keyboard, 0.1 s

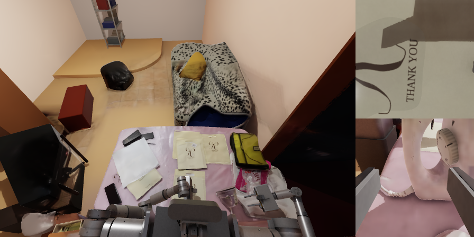R 463 1108 272, -94 33 -10, -10 0 99, 46. L 99 1197 341, 26 96 0, -2 1 -100, 80. Camera 1238, 0 74 68, 100 0 0

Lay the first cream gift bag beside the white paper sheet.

L> w1
